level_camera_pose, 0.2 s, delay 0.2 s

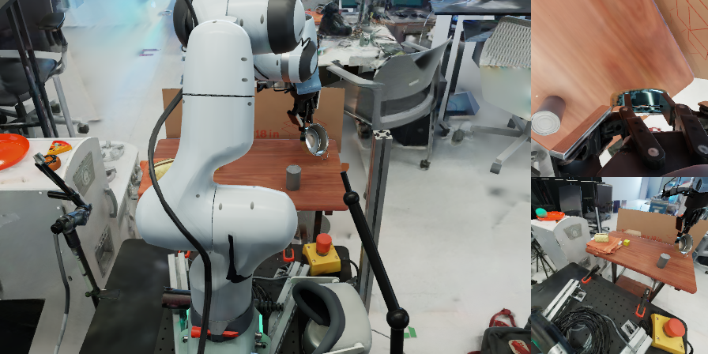R 122 713 1212, 11 98 16, 57 -20 80, 37. Camera 845, 0 60 80, 100 0 0
R530678553511598516557480580037

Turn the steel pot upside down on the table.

R532677553485591538570483569000
